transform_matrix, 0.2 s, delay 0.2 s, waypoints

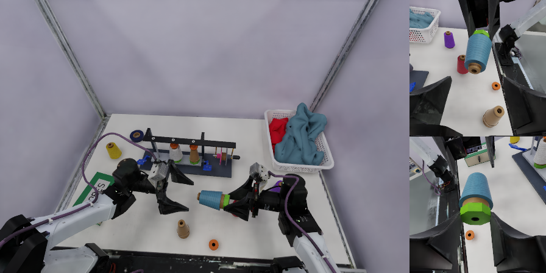R 182 -122 214, 18 98 -11, 92 -21 -33, 46. L 198 13 215, -8 -100 -2, -99 7 12, 90. Camera -73 -54 849, 63 3 -77, 5 -100 0
right matrix: 0.345 0.920 0.185 0.182 0.037 -0.210 0.977 -0.122 0.938 -0.331 -0.106 0.214; gripper: 0.046
left matrix: 0.115 -0.990 -0.076 0.198 -0.024 0.074 -0.997 0.013 0.993 0.117 -0.015 0.215; gripper: 0.090

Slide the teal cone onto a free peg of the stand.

right matrix: 0.285 0.947 0.150 0.179 0.029 -0.165 0.986 -0.119 0.958 -0.277 -0.074 0.226; gripper: 0.002
left matrix: -0.001 -0.988 -0.154 0.198 0.038 0.154 -0.987 0.015 0.999 -0.007 0.037 0.219; gripper: 0.091
